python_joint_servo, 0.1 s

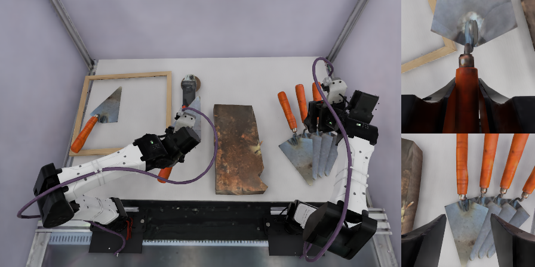R joints -24 67 62 -40 -26 -25, 311 -370 214, 76 16 -64, 22 -98 1, 62. L joints -58 77 62 -47 -33 -29, 224 100 155, 67 -4 -74, -27 -94 -19, 27. Camera -142 -19 964, 46 4 -88, 2 -100 -3
right.servo_j([-0.421, 1.164, 1.088, -0.702, -0.459, -0.435])
right.gripper.move(0.062)
left.servo_j([-1.014, 1.350, 1.079, -0.817, -0.582, -0.510])
left.gripper.move(0.027)

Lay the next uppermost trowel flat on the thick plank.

right.servo_j([-0.451, 1.283, 1.238, -0.943, -0.537, -0.703])
right.gripper.move(0.060)
left.servo_j([-1.147, 1.462, 1.215, -0.893, -0.731, -0.727])
left.gripper.move(0.000)
